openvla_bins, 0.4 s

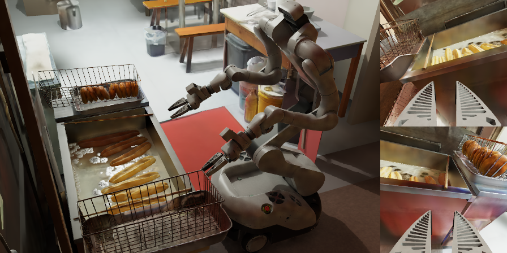R -101 -76 2182, -84 50 22, -25 -71 66, 50. L 74 200 1760, -76 65 -6, -30 -27 92, 48. Base. Camera 1173, 0 -83 -56

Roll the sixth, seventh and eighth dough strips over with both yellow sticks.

65 100 88 130 110 156 74 71 121 72 103 121 148 75 128 128 128
